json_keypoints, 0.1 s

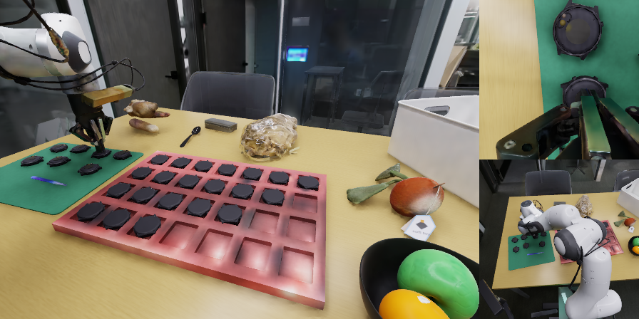R 539 339 31, -1 0 -100, -99 -14 1, 0. Camera 156 -345 330, 78 41 -47, 46 -89 -2
{"arm": {"points": [540.3, 338.9, 150.8, 549.3, 340.5, 30.7, 529.4, 337.7, 30.9]}}

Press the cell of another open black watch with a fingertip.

{"arm": {"points": [544.3, 328.9, 171.0, 553.4, 330.2, 50.9, 533.6, 327.3, 51.1]}}
